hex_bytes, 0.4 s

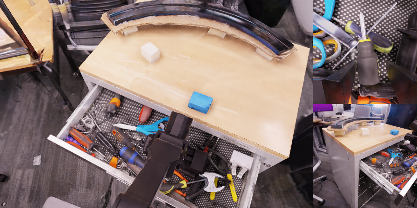R 71 681 211, 25 92 29, 92 -13 -38, 42. Camera 591, 0 87 50, 100 0 0

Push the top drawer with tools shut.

7AA7EA4FA81B7E77FD823
